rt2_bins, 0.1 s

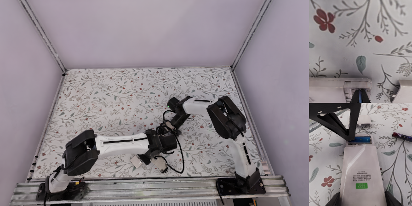R 235 -58 19, -53 64 -56, 77 64 1, 54. L 151 10 30, 17 8 -98, -65 76 -5, 3. Camera -116 -2 889, 55 -2 -83, -3 -100 1

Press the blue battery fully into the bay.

0 128 128 128 128 128 128 217 128 128 128 128 128 128 249
